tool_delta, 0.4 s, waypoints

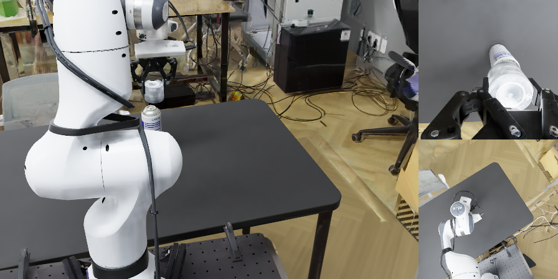R -165 591 1212, -3 100 3, -97 -2 -24, 57. Camera 836, 0 53 85, 100 0 0

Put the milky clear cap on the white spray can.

R492511504503504502461
